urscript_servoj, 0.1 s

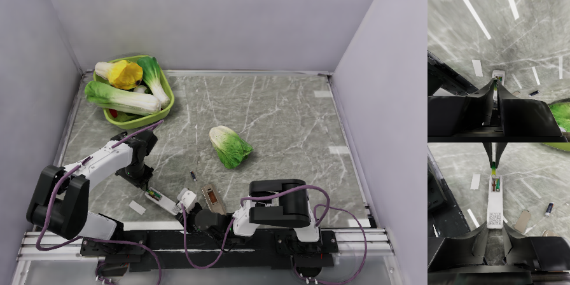R joints 84 115 33 59 26 11, 104 108 18, 51 79 -34, 84 -55 0, 35. L joints -23 81 45 -57 -11 -81, 181 232 57, 3 20 -98, 85 -52 -8, 9. Camera -191 19 969, 51 -3 -86, -1 -100 3
servoj([1.4691, 2.0120, 0.5720, 1.0328, 0.4496, 0.1967]) # right
rq_move(153) # right
servoj([-0.3982, 1.4157, 0.7855, -1.0021, -0.1971, -1.4056]) # left
rq_move(228) # left

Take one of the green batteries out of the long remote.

servoj([1.4663, 2.0127, 0.5721, 1.0247, 0.4496, 0.2017]) # right
rq_move(188) # right
servoj([-0.3148, 1.5207, 0.8263, -0.8386, -0.2137, -1.2793]) # left
rq_move(255) # left
